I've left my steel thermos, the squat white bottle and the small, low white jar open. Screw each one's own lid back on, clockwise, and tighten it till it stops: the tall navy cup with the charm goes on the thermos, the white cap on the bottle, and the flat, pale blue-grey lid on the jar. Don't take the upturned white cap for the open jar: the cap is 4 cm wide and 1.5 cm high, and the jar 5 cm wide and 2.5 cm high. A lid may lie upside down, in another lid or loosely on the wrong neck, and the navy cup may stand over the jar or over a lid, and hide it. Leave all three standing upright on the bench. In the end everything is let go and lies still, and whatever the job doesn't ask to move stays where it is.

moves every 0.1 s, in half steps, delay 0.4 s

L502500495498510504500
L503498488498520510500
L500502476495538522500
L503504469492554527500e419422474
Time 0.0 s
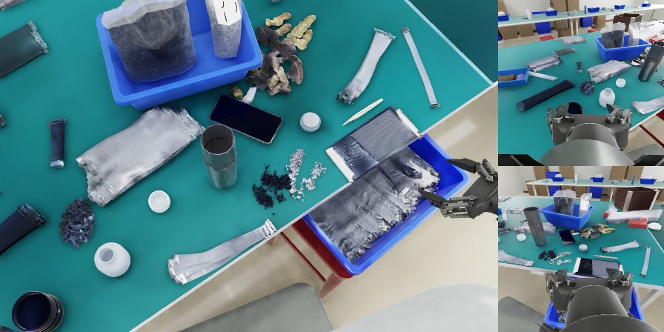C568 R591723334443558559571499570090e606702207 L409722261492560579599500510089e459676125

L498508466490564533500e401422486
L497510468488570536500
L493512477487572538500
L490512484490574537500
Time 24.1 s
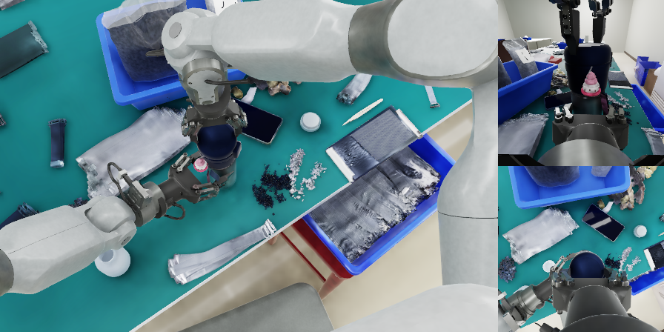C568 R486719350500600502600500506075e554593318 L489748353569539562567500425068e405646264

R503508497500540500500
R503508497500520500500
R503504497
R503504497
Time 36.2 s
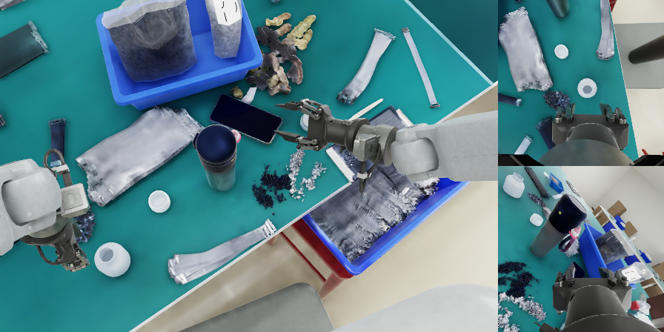C568 R519734373424538552520437575057e617626309 L424732298499600500537500407059e409585249

R546566490455582528500e476554515 L503502499
R543562489454578523500
R533556486454572519500
R521542488464554512500
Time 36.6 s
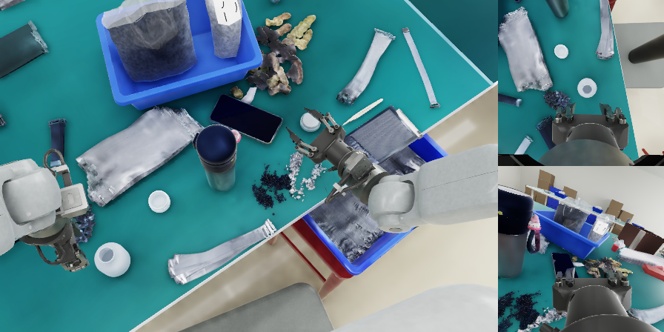C568 R530742376451538578573469561057e617637310 L423731298498600500537501407059e410584249

R509530489474536508500 Le509494504
R508526488485518500500e492514503 Le509494504
R499518487493502497500e497512501
R502522481493498497500
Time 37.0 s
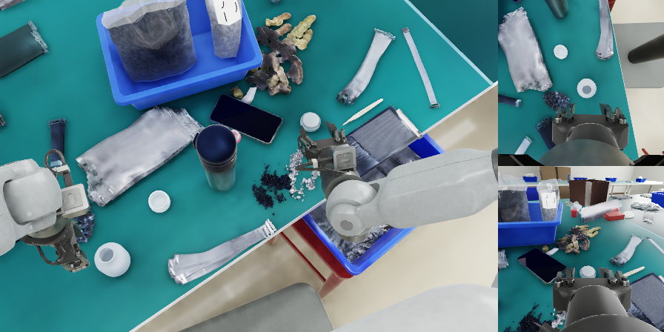C568 R539751376489556582599498515057e613644312 L424732298499600500537500407059e411584250

R506522483494498495500
R504522482494498495500
R502522481492498494500
R501514487495498498500
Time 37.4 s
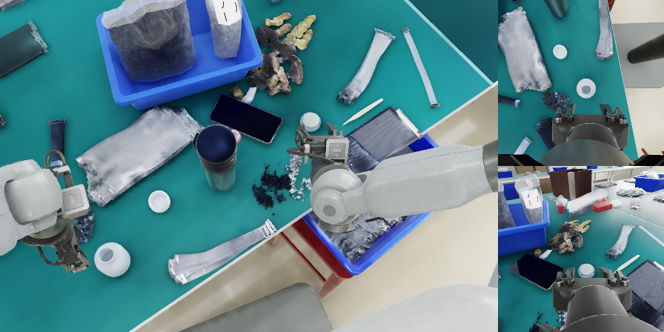C568 R540752377497561579600503502057e611646313 L424732298499600499537500407059e412584250

R499504497
hold
hold
hold
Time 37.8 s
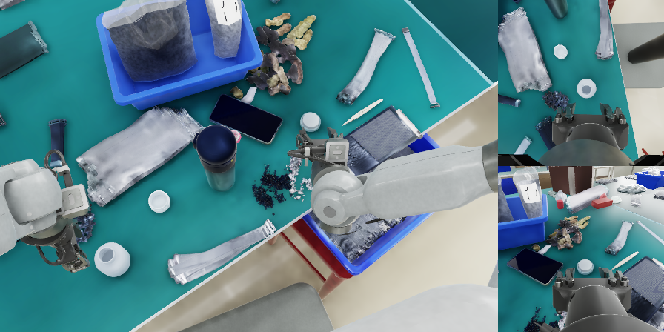C568 R540754375497563578600501503057e611646313 L424732298499600500537500407059e412584250

hold
R499504506500500500489
R499510513500500500489
R497520525500500500490
R496528533500500500495
R498532539
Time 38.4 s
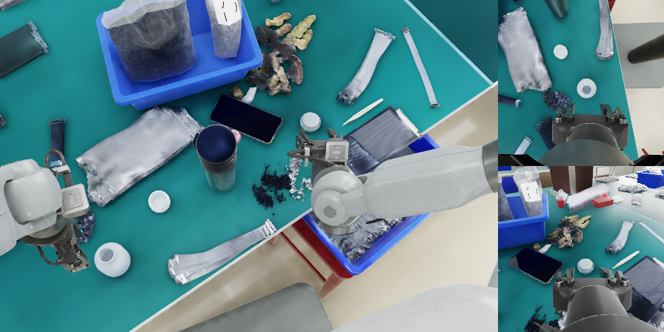C568 R540755375497563577600501503054e610647313 L424732298499600500537500407059e412584250

R497536540
R499532532
R498528523
R497522512
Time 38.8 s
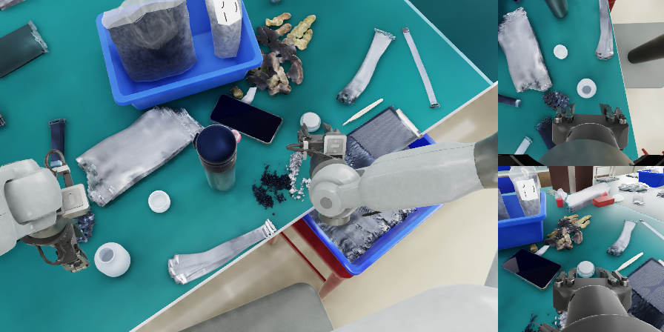C568 R540759382497563577600501503044e608648314 L424732298499600500537500407059e412584250

R498518504e497518497
R498512499e500516496
R501510498
R503506499498500499460
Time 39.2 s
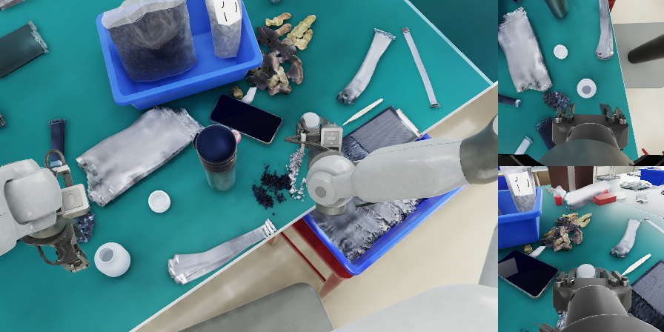C568 R540764387497563578600501503044e605651316 L424732298499600500537500407059e412584250

R501502498498500499460
R498502499500500500462
R499502497500500500462
R499502497500500500462
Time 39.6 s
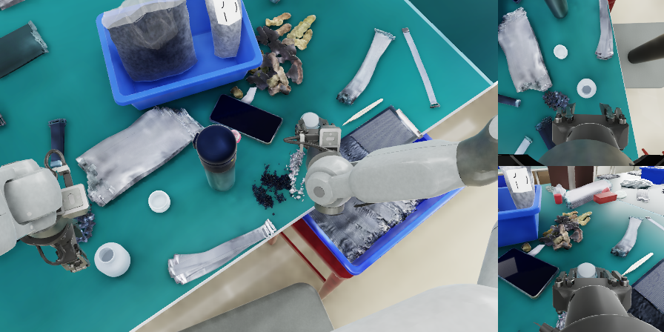C568 R540766388497563577600501503039e605653315 L424732298499600500537500407059e412584250

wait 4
R500496500
R500490500
R499470497
R500452500
R486442483502494501490
R476440465500490500490
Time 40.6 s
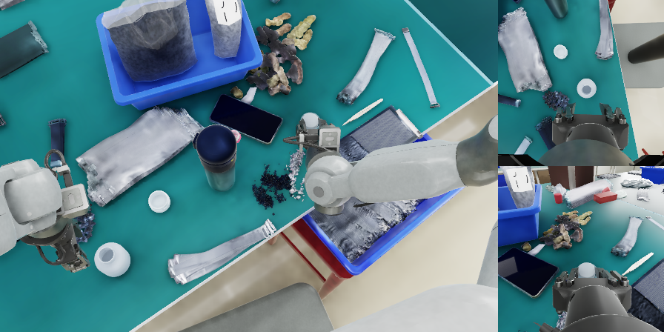C568 R539766387497564577600501504039e605652315 L424732298499600500537500407059e412584250

R457450430497482501490
R442456410499474502490
R430470392497470501490
R425474389496470500490
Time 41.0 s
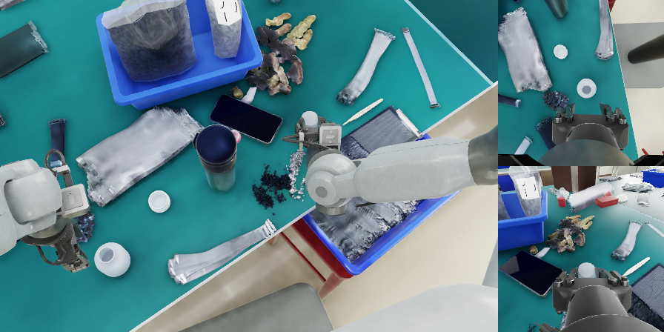C568 R537757382494564576600500507039e609648314 L424732298499600500537500407059e412584250

R413474391497468501490
R408474393497466501490
R404480391497464501490
R402478396499464502490
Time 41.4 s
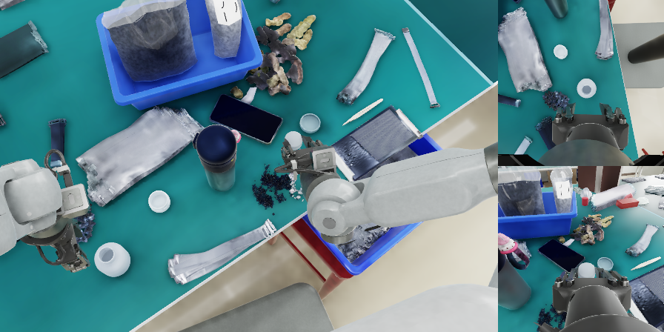C568 R524750362479566572596500527039e610646313 L424732298499600500537500407059e412584250

R399482397499462502490
R397482398499462502490e448518523
R391484400500462500490e438522525
R389484401499464502490
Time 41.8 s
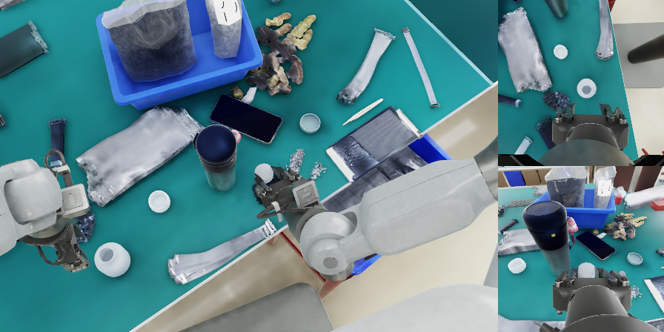C568 R505746340462566564587501550039e605646316 L424732298499600500537500407059e412584250

R384484406501462503490
R381486409501460503490
R375488417503460503490
R374488425503460503490
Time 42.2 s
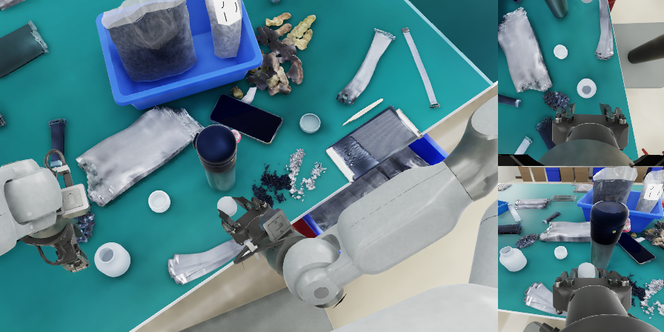C568 R485743321447567552571501570039e593649321 L424732298499600500537500407059e412584250

R380490439503464503490
R389492454505468504490e428510505
R417496471505476504490e449510501
R444498483503486503490
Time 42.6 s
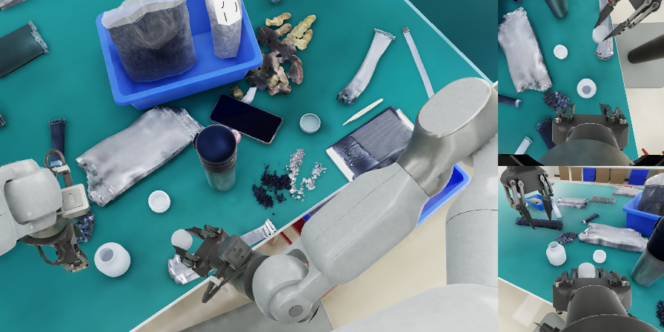C568 R461742303434566535548502588039e577652325 L424732298499600500537500407059e412584250

R475500493502494501490
R489498500
R497498503
R498498504
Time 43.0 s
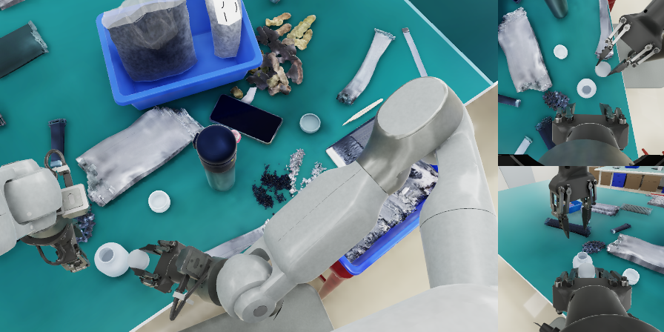C568 R445741296427564525532501595039e566653326 L424732298499600500537500407059e412584250

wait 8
R493500501
R487500505
R473502507
R463502509
R450502513
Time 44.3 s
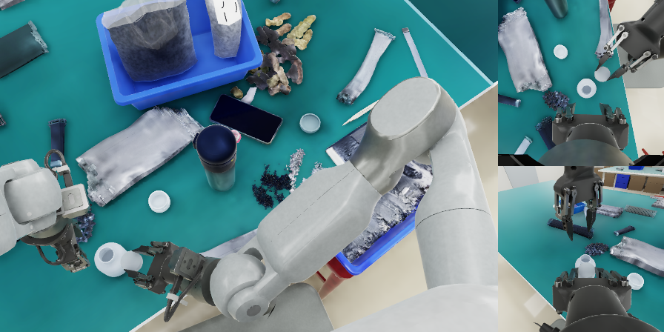C568 R443741296427564524532500595039e563653326 L424732298499600500537500407059e412584250

R444504512
R451510511
R463514505
R478520501
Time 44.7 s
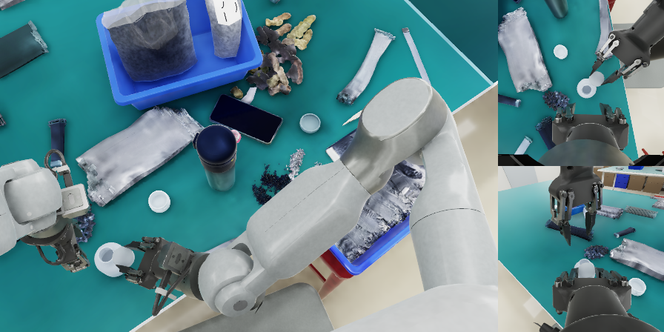C568 R438741298427564524532500595039e560653326 L424732298499600500537500407059e412584250

R486522496e495526491
R494524495e503530493
R501524494
R502518496
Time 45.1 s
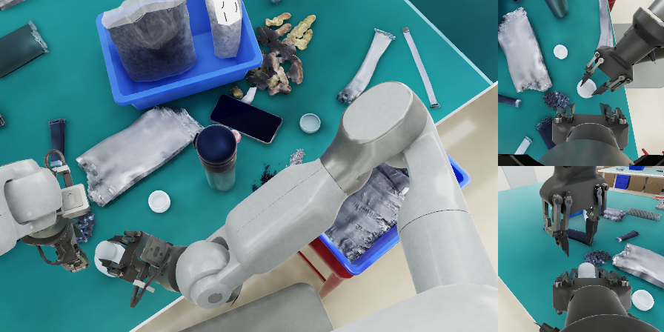C568 R429743301427563525532500595039e554655325 L424732298499600500537500407059e412584250

R502514496
R501508498500500500540
R500504496498500499540
R500502496498500499540 L506508501
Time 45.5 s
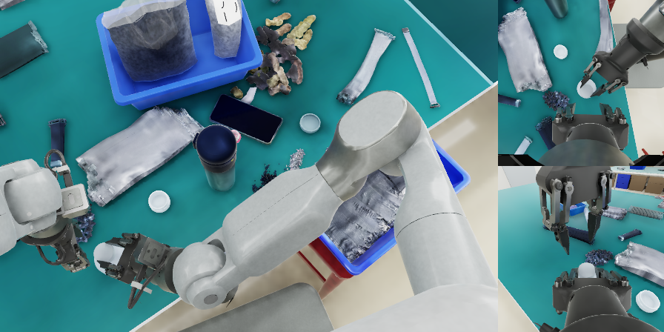C568 R428747301427563524531500595039e554658324 L424732298499600500537500407059e412584250

R500500496500500500528e511514496 L510518502
R499508497502498505514e512526492 L517538506
R501520498501500507506 L521550507
R504544502503502512500 L522560505
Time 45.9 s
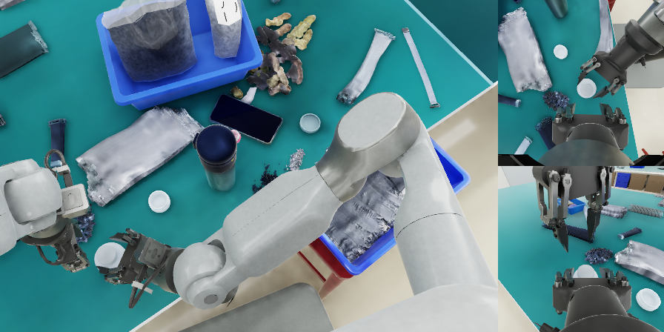C568 R428748301427564524532500595076e554660324 L424732298499600500537501407059e412585251

R498554499506500520500 L519564506
R506572496506500520500 L512554503
R505570498506500520500 L506542501
R504556495505500513500e512562468 L502526501
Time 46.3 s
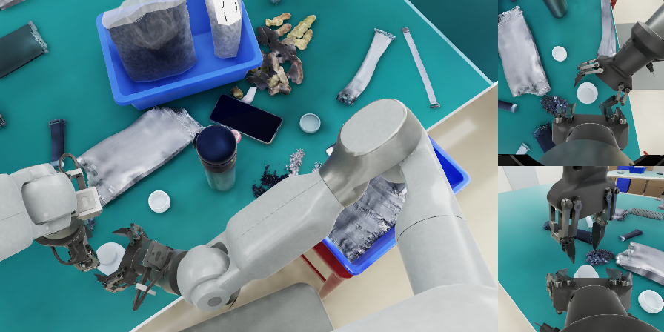C568 R426749302422557526531500595089e556665322 L427741300499600500537501407059e412590256

R503542493503500508500e512548473 L503516499e490516502
R502520496500502504460 L502506501501500498460e490510498
R504512500500500500460 L501504498501498498460
R500500500500500500460 L501502498500500500460
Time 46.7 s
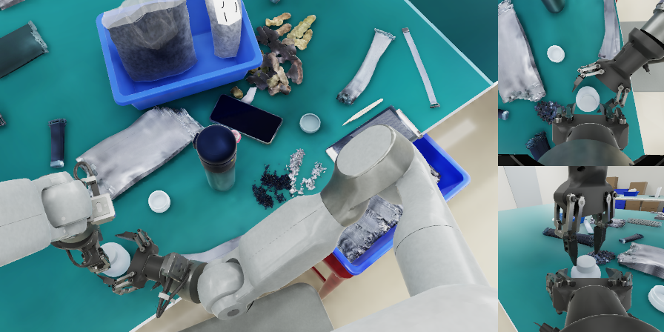C568 R426759302415544528531500595089e557674318 L429749300498600500537500407059e412597261

R500500500500500500460 L501502498500500500462
R498500499500500500460 L501502498500500500462
R498500499500500500460 L501502498500500500462
hold
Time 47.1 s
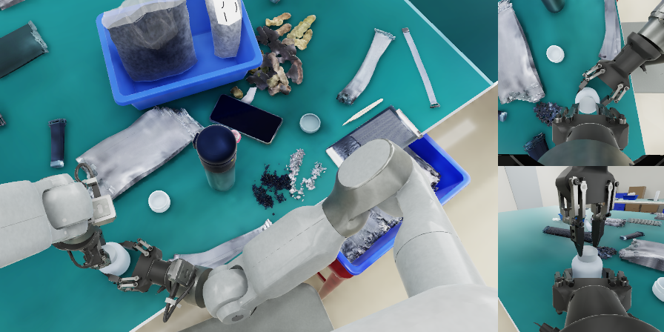C568 R426763301413541528531501595064e558679315 L429751301499600500537501407039e411599261

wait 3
L501502498500500500504
L501504498
L501504498498516499500
L501504498498532499500
L501504498500548500500
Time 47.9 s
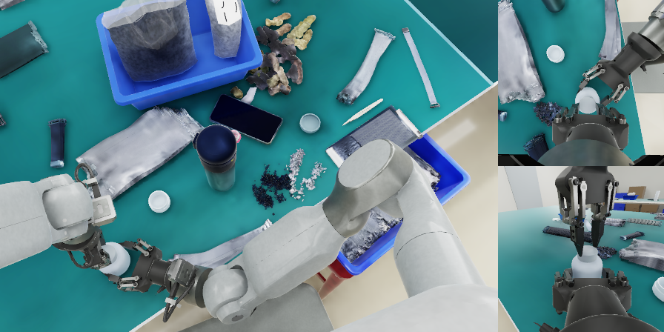C568 R426763301413541528531501595064e558679315 L429751301499600500537501407039e411598261

L501502498500558500500e502500501
L499502497500560500500e493502497
L500500500500558500500
L500500500500560500500
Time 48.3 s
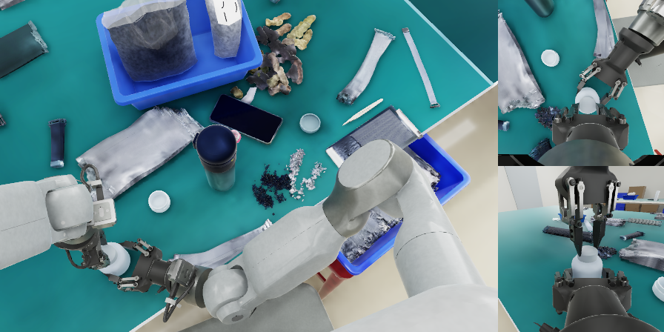C568 R426763301413541528531501595064e558679315 L429751300499600500516500401040e413598262

L500500500500560500500e496500498
L500500500500560500500e486506492
L500500500500558500500
L500500500500558500500
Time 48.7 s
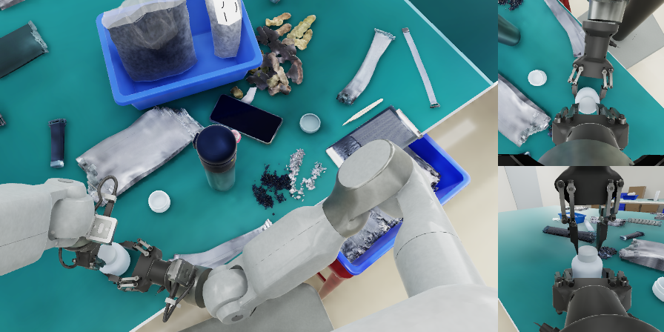C568 R426763301413541528531501595064e558679315 L429751300499600500470500404040e413597262

L500500500500560500500e492502494
L502500501500560500500e483506490
L502500501500558500500
L502500501500550500500
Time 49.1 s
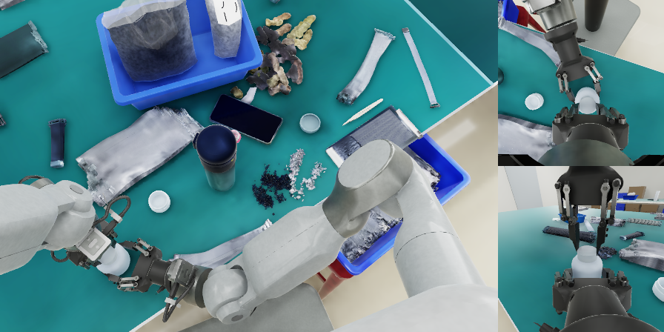C568 R426763301413541528531501595064e558679315 L429751300499600501431500427040e413597262

L503500499500540500500e488504492
L502498501500522500500e484506491
hold
hold
